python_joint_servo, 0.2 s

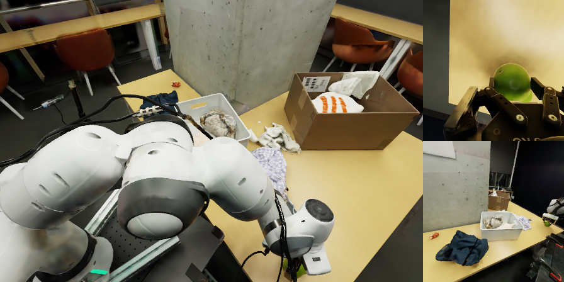R joints -39 55 -11 -95 -6 151 50, 416 -525 39, -12 -15 -98, 99 -3 -11, 69. Camera 128 -386 866, 52 41 -75, 62 -79 0
arm.servo_j([-0.688, 0.959, -0.189, -1.660, -0.100, 2.639, 0.881])
arm.gripper.move(0.069)

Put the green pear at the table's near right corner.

arm.servo_j([-0.695, 0.963, -0.185, -1.657, -0.095, 2.648, 0.873])
arm.gripper.move(0.030)
